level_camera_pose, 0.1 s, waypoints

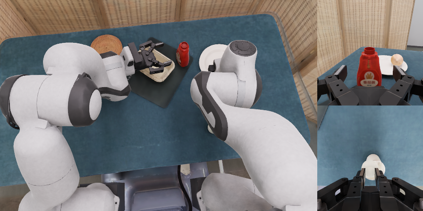R 228 897 287, 2 99 -17, 99 0 12, 18. L 34 944 533, 92 12 36, 37 -1 -93, 85. Camera 1077, 0 95 30, 100 0 0
R557724322502599483599500512018 L509736383592512536537499407085

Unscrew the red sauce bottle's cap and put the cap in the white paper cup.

R560729313502599483600500510000 L509736384592512537537500407085
